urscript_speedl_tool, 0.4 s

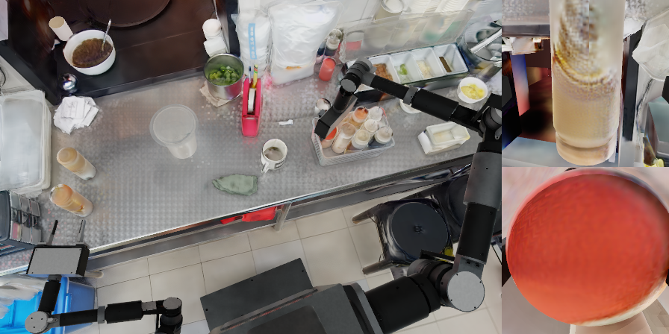R 276 1074 546, 1 100 0, 67 0 74, 65. L -586 1073 212, 0 14 99, -100 0 0, 82. Base. Camera 1157, 0 93 36, 100 0 0

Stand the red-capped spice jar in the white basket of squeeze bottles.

speedl(in_tool([0.004, 0.000, -0.007, 0.00, 0.01, 0.00]), a=5) # right
rq_move(5) # right
speedl(in_tool([0.000, 0.000, 0.000, 0.00, 0.00, 0.00]), a=5) # left
rq_move(0) # left
set_base([0.000, 0.000, 0.000])
